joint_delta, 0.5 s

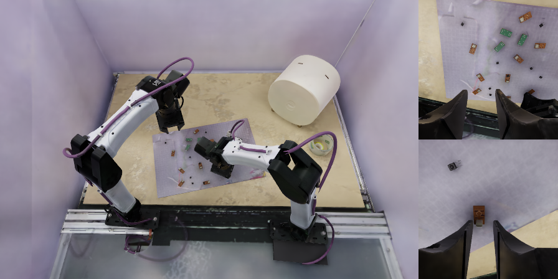R joints 58 110 72 -48 20 77, 203 -24 21, 31 -13 -94, -35 -94 2, 25. L joints -27 96 95 -76 -15 -48, 299 173 192, 29 14 -95, 37 -93 -2, 35. Camera -139 -23 915, 48 7 -87, 8 -100 -3

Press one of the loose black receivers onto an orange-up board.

R482393488427495476501 L436522453590531654501
